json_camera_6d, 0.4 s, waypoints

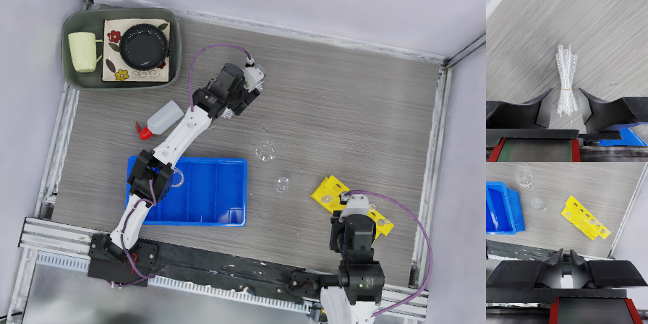R 243 167 1247, 0 -42 91, 100 2 1, 16. L -11 -205 1514, 45 -28 85, 65 76 -9, 53. Camera 1526, 1 -12 -99
{"right": {"position": [0.243, 0.167, 1.247], "rotation": [0.018, -0.906, -0.422, 1.000, 0.016, 0.009], "gripper": 0.016}, "left": {"position": [-0.011, -0.205, 1.514], "rotation": [0.615, -0.587, -0.526, 0.646, 0.758, -0.091], "gripper": 0.053}}

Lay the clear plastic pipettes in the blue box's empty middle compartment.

{"right": {"position": [0.243, 0.167, 1.247], "rotation": [0.017, -0.907, -0.422, 1.000, 0.015, 0.009], "gripper": 0.016}, "left": {"position": [-0.005, -0.203, 1.542], "rotation": [0.620, -0.591, -0.516, 0.646, 0.758, -0.092], "gripper": 0.053}}
